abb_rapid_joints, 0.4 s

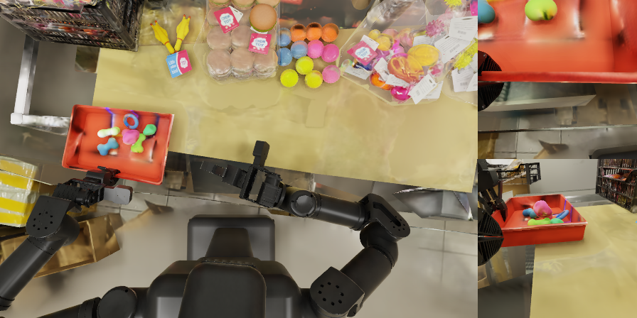R joints -42 -51 66 -137 -144 -6 -35, 342 75 110, 29 83 -47, -16 -44 -88, 0. L joints 117 72 99 -139 -2 23 -52, 312 392 24, 25 -5 -97, -95 17 -26, 3. Camera 306 -22 1044, 6 -1 -100, 1 -100 1
T_ROB_R: MoveAbsJ [-42.5,-50.5,66.2,-137.0,-144.1,-5.5,-35.3], vmax, fine, tool0;
T_ROB_R: g_MoveTo 0.0;
T_ROB_L: MoveAbsJ [117.1,72.5,98.9,-139.4,-2.5,22.5,-52.2], vmax, fine, tool0;
T_ROB_L: g_MoveTo 3.1;

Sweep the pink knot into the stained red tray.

T_ROB_L: MoveAbsJ [117.2,72.3,98.7,-139.4,-2.8,22.5,-51.6], vmax, fine, tool0;
T_ROB_L: g_MoveTo 23.7;
